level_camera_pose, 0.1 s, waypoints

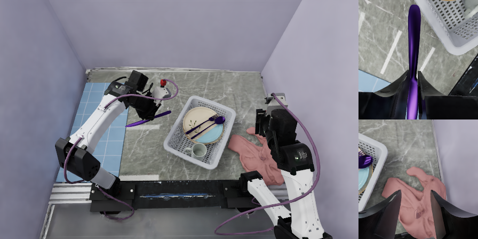R 352 653 377, 21 47 86, 96 -25 -10, 46. L -106 742 450, 49 84 22, 47 -4 -88, 12. Camera 970, 2 86 50, 100 -2 0
R588663344521547586596475490046 L474686363549584522547496412012

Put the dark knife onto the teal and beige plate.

R588663344522547585596475490046 L490683370553581526546499411000
